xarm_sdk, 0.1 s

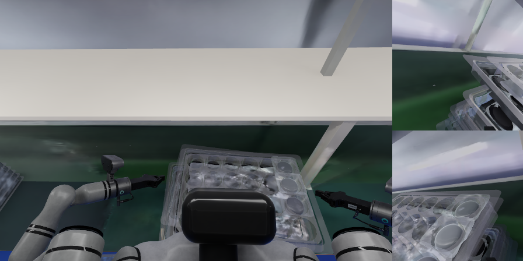R 246 -374 218, 60 61 -52, 47 -79 -39, 0. L 324 172 179, 48 -73 -49, -57 -68 45, 0. Camera -51 31 838, 69 1 -72, 1 -100 -1
right.set_servo_cartesian([246.0, -373.8, 217.8, -143.4, -49.7, 1.1])
right.set_gripper_position(0)
left.set_servo_cartesian([323.9, 172.4, 179.4, 137.1, -48.2, -5.1])
left.set_gripper_position(0)

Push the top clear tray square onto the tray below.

right.set_servo_cartesian([246.6, -370.2, 218.9, -141.2, -49.0, 0.5])
left.set_servo_cartesian([319.2, 166.5, 185.7, 134.0, -47.7, -4.7])
